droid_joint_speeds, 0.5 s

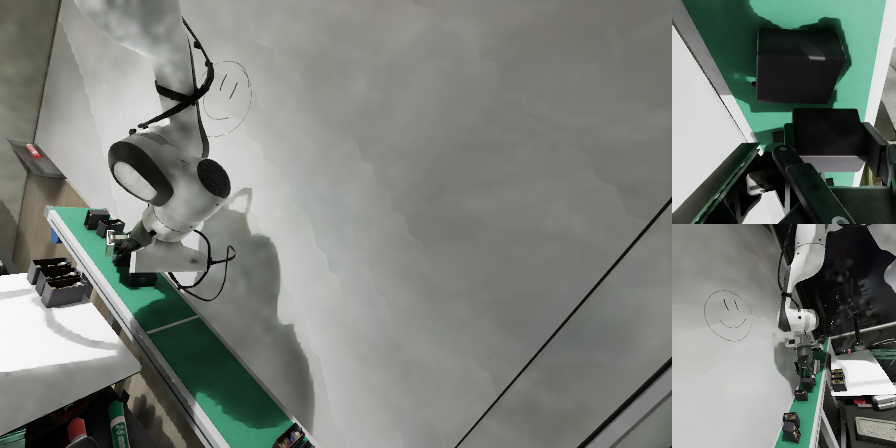R joints 5 15 0 -142 67 146 -131, 460 122 90, 8 53 -84, -98 22 4, 50. Camera 92 -425 511, 91 34 -23, 41 -79 45

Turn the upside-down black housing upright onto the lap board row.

[-0.15, 0.01, -0.18, 0.05, -0.04, -0.36, 1.32, 0.88]
